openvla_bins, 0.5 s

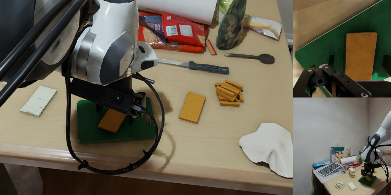R -77 43 912, -7 66 75, -92 -33 20, 82. Camera 743, 8 -65 -75

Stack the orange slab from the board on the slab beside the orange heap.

128 128 128 128 128 128 237
